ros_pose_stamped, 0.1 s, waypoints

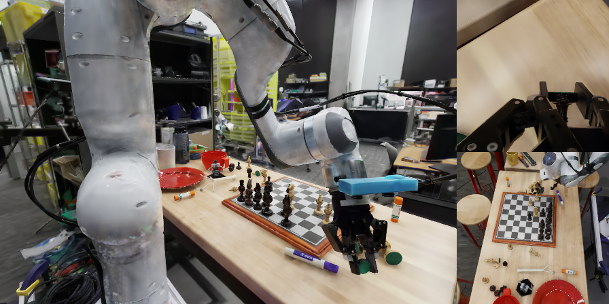R 357 -275 52, -28 -44 -85, -83 56 -1, 30. Camera -103 -384 399, 64 73 -26, 75 -66 0
pose: {position: {x: 0.3566, y: -0.2750, z: 0.0521}, orientation: {x: 0.449, y: -0.852, z: 0.132, w: 0.235}}
gripper: {position: 0.0303}

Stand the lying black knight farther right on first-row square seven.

pose: {position: {x: 0.4358, y: -0.2304, z: 0.1206}, orientation: {x: 0.453, y: -0.854, z: 0.119, w: 0.228}}
gripper: {position: 0.0003}
